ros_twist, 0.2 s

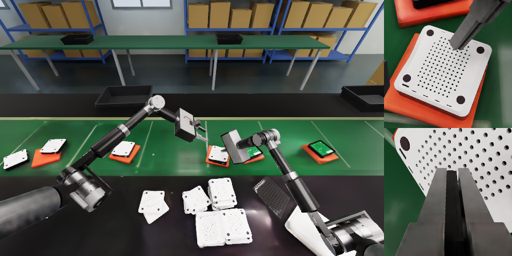R 724 -166 85, 51 28 -82, -71 -40 -58, 0. L 727 -61 199, 6 -78 -62, -100 -7 -1, 58. Base. Head 0 42. Camera 144 -1 771, 74 0 -67, 0 -100 0

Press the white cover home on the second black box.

right_twist: {linear: {x: 0.013, y: -0.012, z: -0.036}, angular: {x: -0.01, y: 0.03, z: -0.04}}
right_gripper: {position: 0.000}
left_twist: {linear: {x: 0.000, y: 0.000, z: 0.000}, angular: {x: 0.00, y: 0.00, z: 0.00}}
left_gripper: {position: 0.058}
cmd_vel: {linear: {x: 0.000, y: 0.000}, angular: {z: 0.00}}
head: {pan: 0.00, tilt: 0.00}
